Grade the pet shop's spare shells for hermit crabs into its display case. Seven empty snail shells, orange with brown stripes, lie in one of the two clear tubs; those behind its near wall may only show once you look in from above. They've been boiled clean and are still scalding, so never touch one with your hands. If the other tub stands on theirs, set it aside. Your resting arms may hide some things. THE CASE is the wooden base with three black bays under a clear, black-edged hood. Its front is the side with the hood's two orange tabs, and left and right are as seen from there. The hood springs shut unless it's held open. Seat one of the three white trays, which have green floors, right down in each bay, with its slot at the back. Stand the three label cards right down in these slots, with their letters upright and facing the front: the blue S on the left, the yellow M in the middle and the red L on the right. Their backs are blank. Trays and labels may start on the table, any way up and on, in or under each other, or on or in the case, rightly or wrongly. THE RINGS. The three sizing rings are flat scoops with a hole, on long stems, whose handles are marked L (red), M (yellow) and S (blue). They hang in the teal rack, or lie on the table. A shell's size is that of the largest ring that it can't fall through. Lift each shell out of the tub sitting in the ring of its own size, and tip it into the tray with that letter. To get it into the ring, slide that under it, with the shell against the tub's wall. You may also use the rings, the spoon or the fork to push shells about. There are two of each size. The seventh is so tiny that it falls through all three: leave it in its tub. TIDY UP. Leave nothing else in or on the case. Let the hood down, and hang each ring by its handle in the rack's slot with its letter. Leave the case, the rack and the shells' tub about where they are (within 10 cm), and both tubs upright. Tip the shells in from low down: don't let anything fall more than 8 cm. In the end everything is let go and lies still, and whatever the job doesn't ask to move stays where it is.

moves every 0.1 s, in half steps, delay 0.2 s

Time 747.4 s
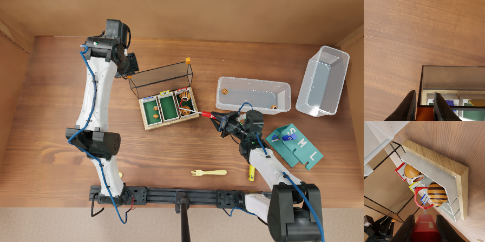C578 R535692298432548556488568428018 L450672338493597525597500526016

L510506492
L510506492
R499480510506500496490 L510506492
R497460520510500494490 L510508492
R495432520513500485490 L510506492
R493400526521500477490 L510506492
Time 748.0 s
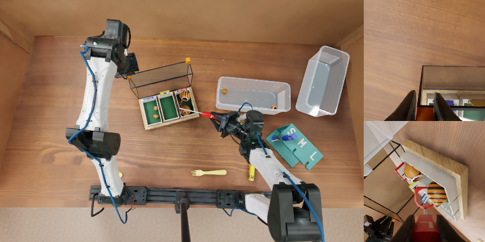C578 R535693298432549555489566426018 L450672338493597525597500526016

R485384525528496469490 L510506492
R483386523528494463490 L508506492
R481398519526494455490 L510506492
R481402521527492449490 L510506492
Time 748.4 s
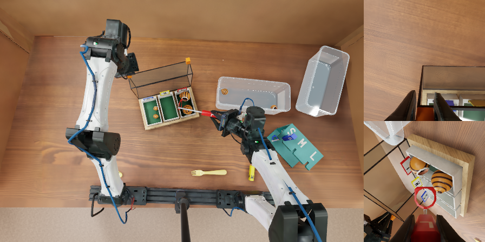C578 R533682298437556554498568427018 L450672338493597525597500526016

R491408516529492446490 L510506492
R503414510527494445490 L508506492
R528420495523496447490 L508506492
R549422483521498447490 L510506492
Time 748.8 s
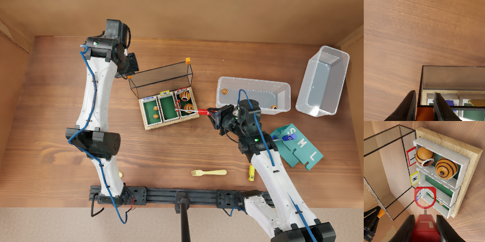C578 R529673297448568551520568430018 L450672338493597525597500526016

R567432477520500455490 L510506492
R575440472516498459490 L510506492
R577448470512498463490 L510506492
R583452470512500465490 L510506492
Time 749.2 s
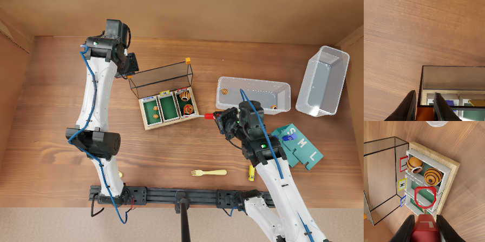C578 R536668291461577550535563431018 L450672338493597525597500526016

R580452468512500467490 L510506492
R582454464510500467490 L510506492
R561458479511498475490 L508506492
R561458479509498474490 L510506492
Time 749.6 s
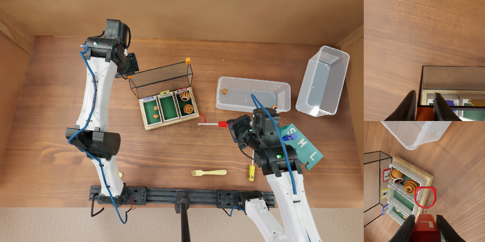C578 R550666282475584548544554428018 L450672338493597525597500526016

R566462469507498472490 L510506492
R578460460506498470490 L510506492
R561460473509498474490 L510506492
R561460473507496472490 L510506492
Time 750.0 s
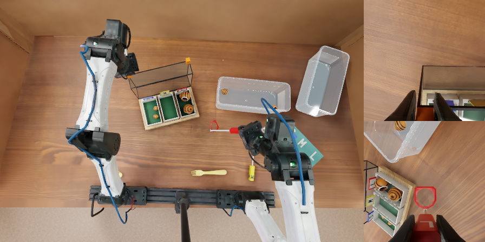C578 R560665276484587546548547427018 L450672338493597525597500526016

R566464467505496472490 L510508492
R580464458502498468490 L510506492
R561464471507496472490 L510506492
R561464469504494470490 L510506492
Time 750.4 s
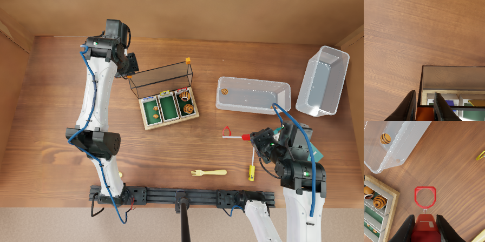C578 R568664271492589544552542425018 L450672338493597525597500526016

R568466461500496470490 L510506492
R580466452500498466490 L510506492
R560466467502494470490 L508506492
R558470465500492470490 L510506492
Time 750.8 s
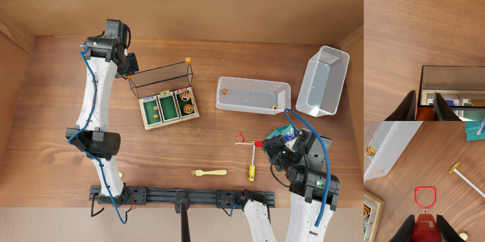C578 R580662264503591542554534423018 L450672338493597525597500526016

R564472459496494468490 L510506492
R575472448496496466490 L510506492
R556472461496492470490 L510506492
R554480461494492470490 L510506492
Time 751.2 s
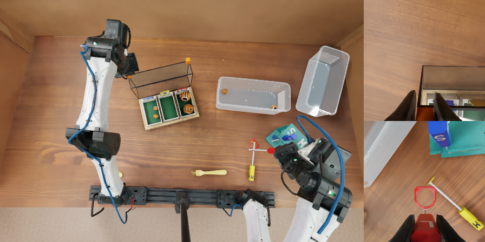C578 R590662258513591540557526422018 L450672338493597525597500526016

R560490455494492470490 L508506492
R571496446492494466490 L510506492
R548498462493492474490 L510506492
R544512464489490477490 L510506492
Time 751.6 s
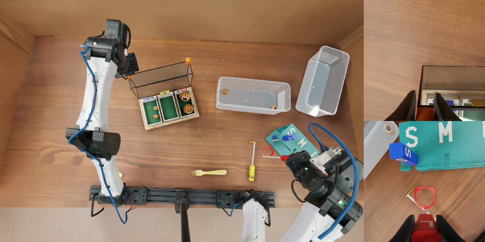C578 R599661252523589538558519421018 L450672338493597525597500526016

R552520461491492476490 L510506492
R556526457489494477490 L510506492
R538518466491492480490 L508506492
R529514484493490484490 L510506492
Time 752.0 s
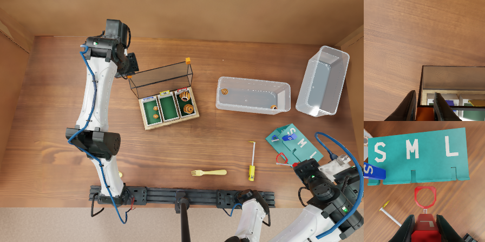C578 R611665245535587534559508420018 L450672338493597525597500526016

R528512495495492488490 L510506492
R528512499495494490490 L510506492
R524514499496496494490 L508506492
R516512497496496496490 L508506492
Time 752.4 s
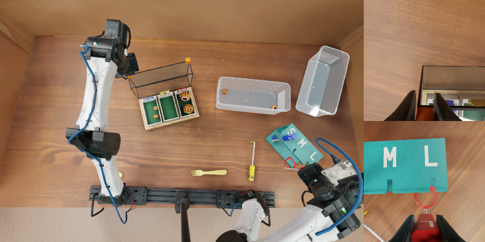C578 R616667243540585534562502421018 L450672338493597525597500526016

R512508501 L510506492
R510504505 L510506492
R510504507 L510506492
R508506508 L508506492
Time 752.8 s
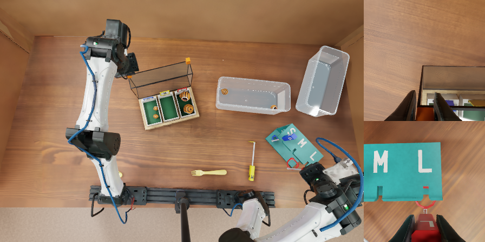C578 R619669243540586533562501422018 L450672338493597525597500526016

R508506508 L508506492
R506504506 L510506492
R502502504 L510506492
L510506492
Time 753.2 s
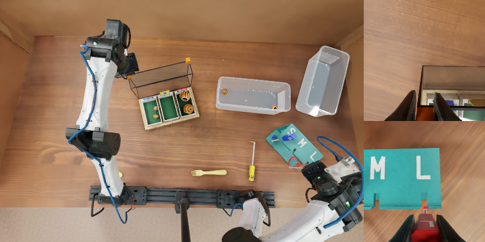C578 R621670244540585533562501422018 L450672338493597525597500526016

L510506492
L510506492
L508506492
L510506492
L510506492
L510508492
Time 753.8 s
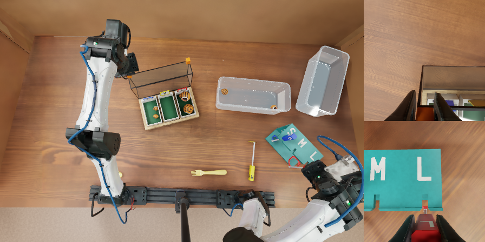C578 R621671245540585533563501422018 L450672338493597525597500526016

L510506492
L510506492
L510506492
L510506492
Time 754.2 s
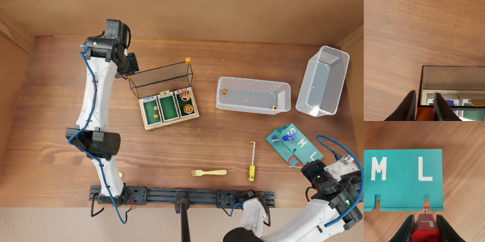C578 R621671245540586533563500422018 L450672338493597525597500526016

L510506492
R506488504502502496490 L510506492
R512480507504502494490 L508506492
R519484513504500496490 L510506492
R525486517 L510506492
R529490523 L508506492
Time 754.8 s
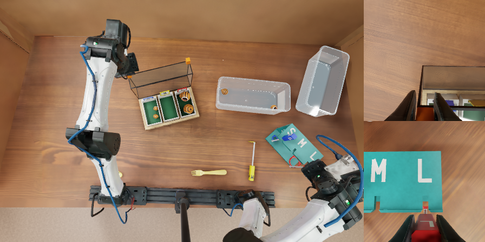C578 R622670246542585533563500422018 L450672338493597525597500526016

R533488526 L510506492
R527490521 L510506492
R519496513502500498490 L510506492
R510500507 L510506492
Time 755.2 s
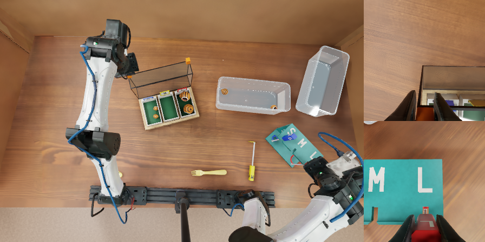C578 R625672248540585533563500423018 L450672338493597525597500526016

R506508506500500502490 L510506492
R504512504 L508506492
R502520502 L510506492
R500524500 L510506492
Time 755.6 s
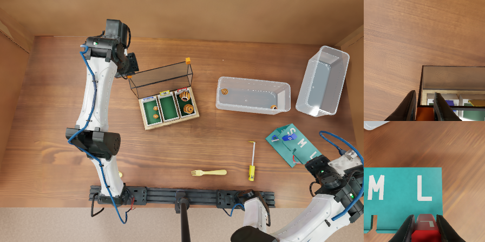C578 R626672249542584534564500423018 L450672338493597525597500526016

R500518500 L508506492
R500512500 L508506492
R502508502 L510506492
R502508500 L510506492
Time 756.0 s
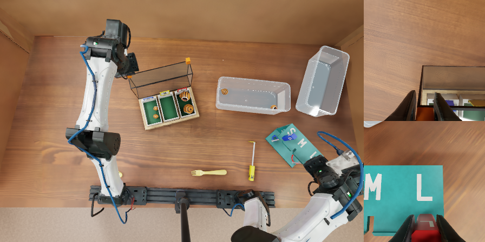C578 R626674249542584534564500423018 L450672338493597525597500526016

R500508500 L510506492
R500506500 L508506492
L510506492
L510506492
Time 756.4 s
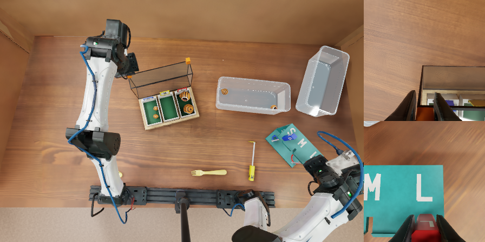C578 R626675249541585534564500423018 L450672338493597525597500526016

L510506492
L508506492
L508506492
L510506492
L510506492
L508506492
R500500500498500500530 L508506492
R500500500498500500530 L510506492
R500498500500500500519 L510506492
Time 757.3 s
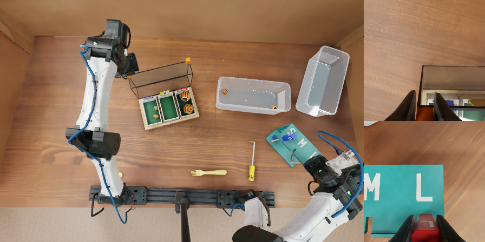C578 R626675249541585534564500423027 L450672338493597525597500526016

R500496500 L510506492
R500496500 L510506492
R500496500 L508506492
R502476502502500496500 L510506492
R506454502504500492500 L510506492
R498432496504500492500 L510506492
R492416490504500492500 L510506492
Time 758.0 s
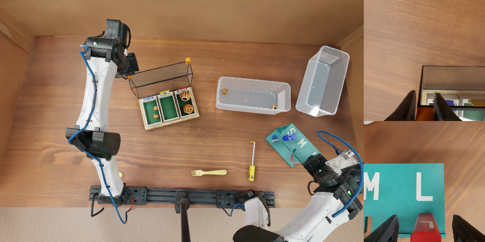C578 R626675249540586533563500423046 L450672338493597525597500526016

R475428485498494496500 L508506492
R463446482492486500500 L510506492
R453472482482476505506 L510506492
R447486485478468505506 L510506492
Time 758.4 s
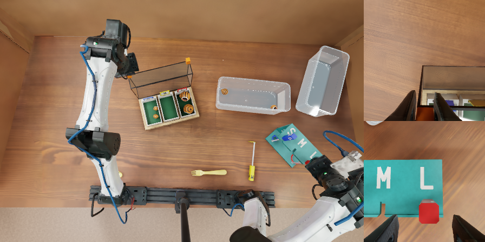C578 R622667247538587532564501423046 L450672338493597525597500526016

R445508487474464505500 L508506492
R445524487474462505500 L508506492
R461522488480470501500 L510506492
R455540482476470505500 L510506492
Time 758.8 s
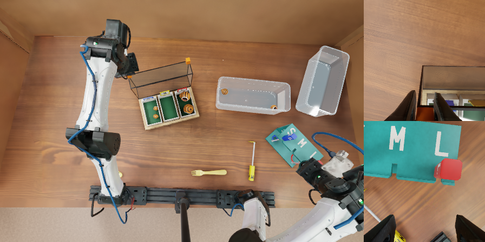C578 R612667244526593525574498432052 L450672338493597525597500526016

R445554479472468509500 L508506492
R453546480476472507500 L508506492
R455546480476472507500 L510506492
R449550479474470509500 L510506492
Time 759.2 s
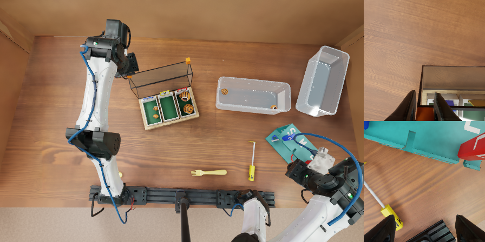C578 R605674242518597518583495444052 L450672338493597525597500526016

R455544480478474509500 L510506492
R453546478476472509500 L510506492
R447552477474470509500 L508506492
R455544478478474507500 L510506492
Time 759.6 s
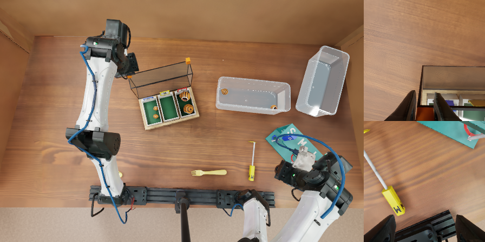C578 R597681240511599509590494456052 L450672338493597525597500526016

R455546476478474509500 L510506492
R451550476476472509500 L508506492
R457544478478476509500 L508506492
R463540480478480509500 L510506492
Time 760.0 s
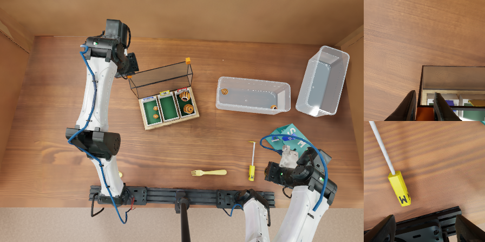C578 R590688238505600500595495471052 L450672338493597525597500526016

R467538482480484507500 L510506492
R465538480480484507500 L510506492
R471534483484488505500 L508506492
R483524489490492503500 L510506492
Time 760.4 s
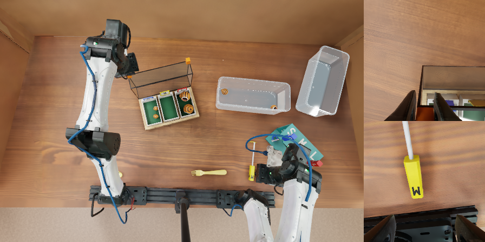C578 R582695235499599488599499485052 L450672338493597525597500526016

R490522493492496502500 L510506492
R494522494494496500500 L508508492
R494524494494496500500 L508506492
R496524492 L510506492
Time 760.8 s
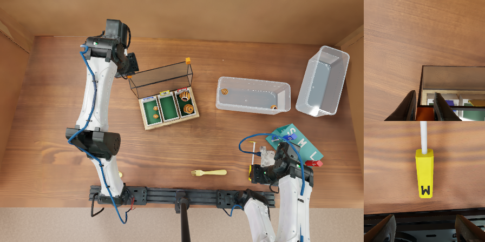C578 R580698234498599484599500488052 L450672338493597525597500526016

R496522492 L510506492
R496522492 L508506492
R496518492 L510506492
R496514492 L508506492
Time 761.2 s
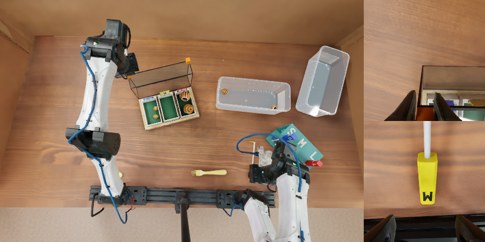C578 R580701234498599484599500488052 L450672338493597525597500526016

R498508492 L510506492
R498506494 L510506492
R498506494 L510506492
R500506494 L508506492
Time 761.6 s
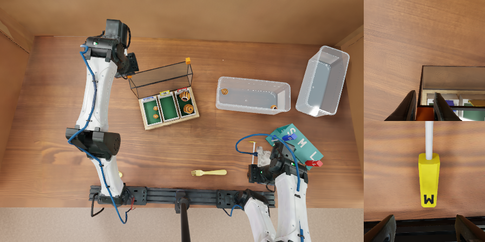C578 R579702234498599483599500488052 L450672338493597525597500526016

R500506496 L510506492
R500504496 L510506492
L510506492
L508506492
L508506492
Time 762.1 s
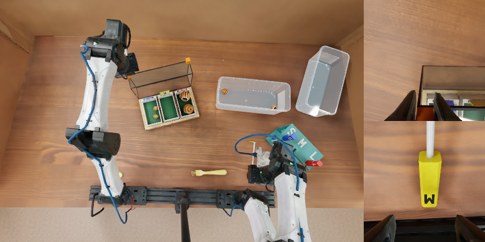C578 R579703233498598482599500489052 L450672338493597525597500526016

L510506492
L510506492
L508506492
R504506502 L510506492
R506514502502502500500 L510506492
R508528500 L508506492
R508534496502500502500 L508506492
R506528494 L510506492
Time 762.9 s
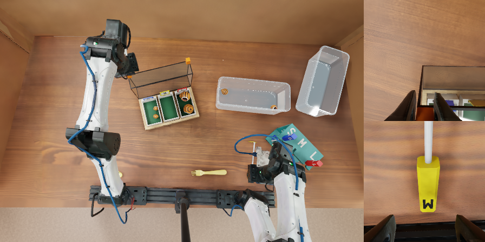C578 R580705234499599484599499489052 L450672338493597525597500526016

R502522494 L510506492
R502520498 L508506492
R500520496 L508506492
R500518496 L510506492
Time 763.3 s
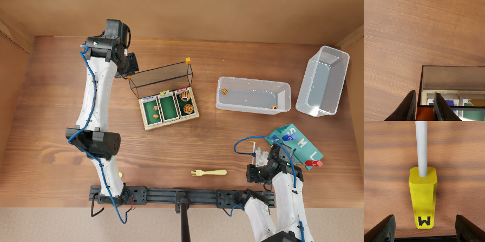C578 R580710234499599485599499489052 L450672338493597525597500526016

R500516496 L508506492
R498516498498498502500 L510506492
R498516498498496502500 L510506492
R498510498 L510506492
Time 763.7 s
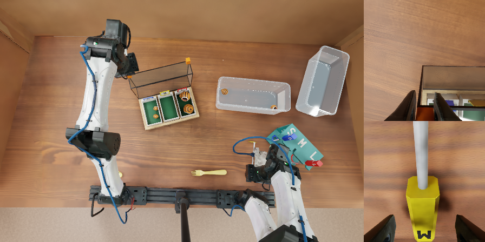C578 R580713234499599485599499489052 L450672338493597525597500526016

R498504496 L510506492
L508506492
L508506492
L510506492
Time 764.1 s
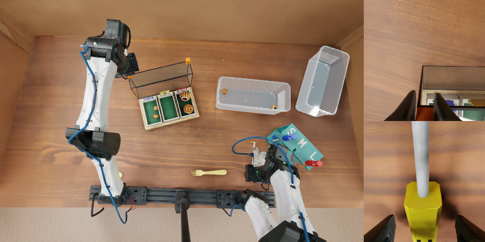C578 R580714234499599484599499489052 L450672338493597525597500526016

L510506492
L510506492
L510506492
L510506492
L510506492
L508506492
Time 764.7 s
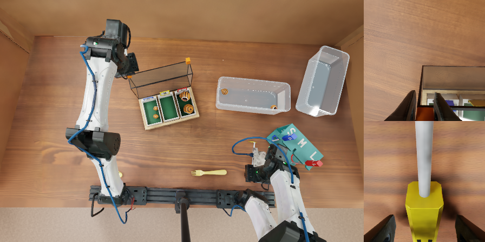C578 R580714234499599484600499490052 L450672338493597525597500526016

L508506492
L508506492
R500500500500500500460 L510506492
R500500500500500500460 L510506492
R498500500500500500477 L508506492
R500500500500500500491 L508506492
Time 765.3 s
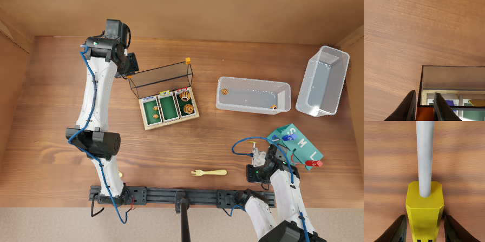C578 R580714233499599484600499491018 L450672338493597525597500526016

R500500500500500500492 L510506492
R500500500500500500492 L510506492
L510506492
L508506492
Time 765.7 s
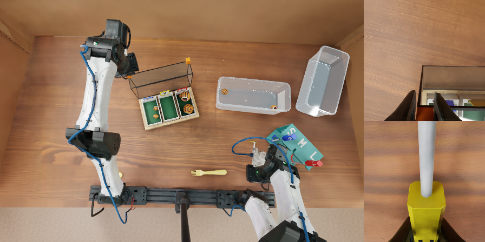C578 R580714233499599484600499491018 L450672338493597525597500526016

L510506492
L510506492
L508506492
L508506492
L508506492
L510506492
L510506492
L510506492
L508506492
L508506492
L510506492
R505484510504500500490 L510506492
R509468522508500498490 L510506492
R509440520508500498490 L508506492
R509416522508500496490 L508506492
R503412528510492495490 L508506492
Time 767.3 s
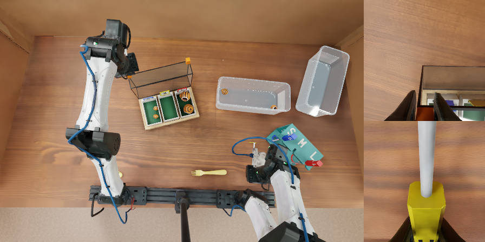C578 R580712233498598483600500491018 L450672338493597525597500526016

R496420532510484495490 L510506492
R482438541508470498490 L510506492
R472450547506462498490 L510506492
R469460552506456498490 L510506492
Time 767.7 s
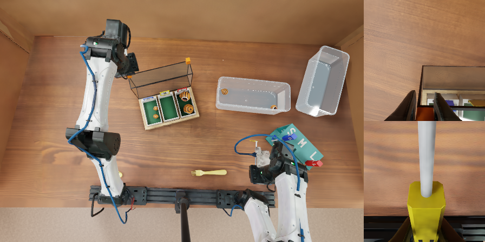C578 R578700234499598482600500499018 L450672338493597525597500526016

R467464552504456498490 L510506492
R465470554506456498490 L508506492
R465476556506454498490 L510506492
R465482554506454498490 L510506492
